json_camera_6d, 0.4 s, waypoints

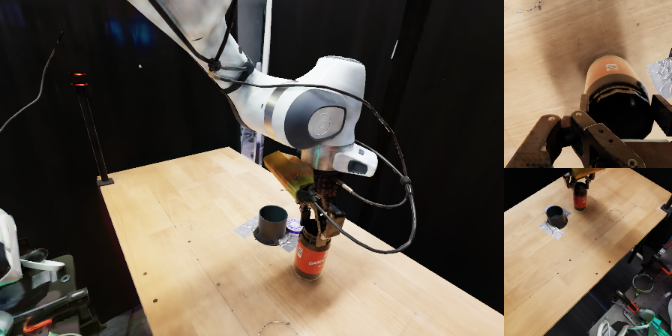R 132 139 543, -2 90 44, -32 -42 85, 61. Camera 487, 4 -89 -46
{"arm": {"position": [0.132, 0.139, 0.543], "rotation": [-0.948, 0.119, -0.295, -0.317, -0.425, 0.848], "gripper": 0.061}}

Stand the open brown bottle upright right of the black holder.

{"arm": {"position": [0.135, 0.141, 0.546], "rotation": [-0.950, 0.113, -0.291, -0.311, -0.431, 0.847], "gripper": 0.022}}
